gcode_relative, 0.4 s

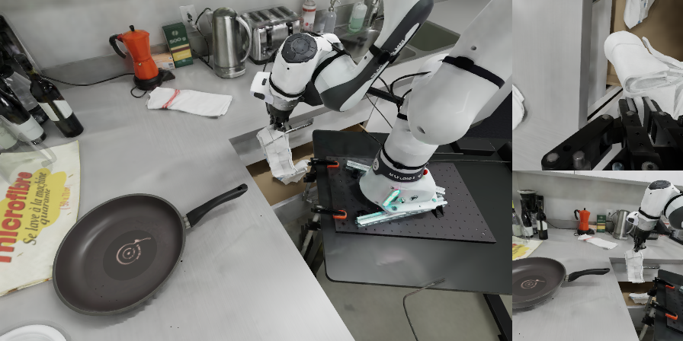R 349 -147 544, 11 -38 -92, -51 77 -38, 11. Camera 360 507 1100, 5 -64 -77, -100 -7 0

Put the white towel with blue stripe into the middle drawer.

G91 G1 X-0.6 Y-20.2 Z-54.6 A1.2 B2.4 C1.1 S0.0
